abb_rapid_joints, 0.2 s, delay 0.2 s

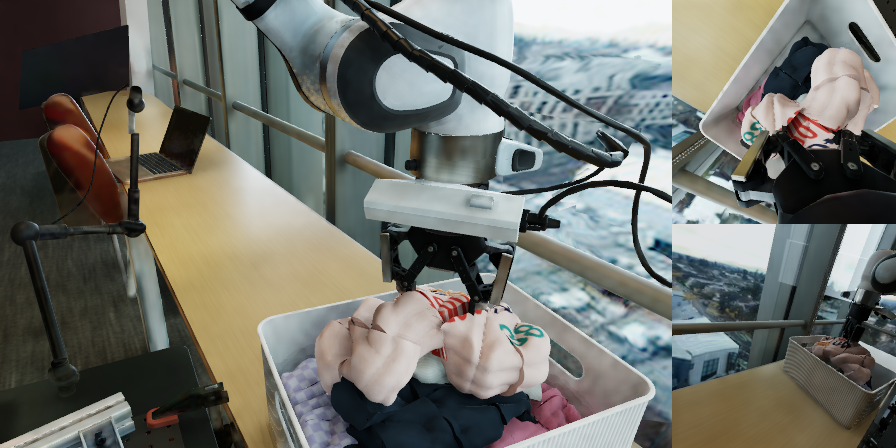R joints 4 16 -7 -118 2 134 -46, 589 -21 210, 0 0 -100, -69 73 0, 66. Camera 295 -420 527, 35 85 -39, 92 -38 0
MoveAbsJ [4.4,16.1,-6.5,-117.8,1.5,134.3,-46.3], vmax, fine, tool0;
g_MoveTo 66.5;

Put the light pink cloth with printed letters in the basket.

MoveAbsJ [4.4,14.2,-6.6,-116.8,1.2,131.4,-46.0], vmax, fine, tool0;
g_MoveTo 87.8;
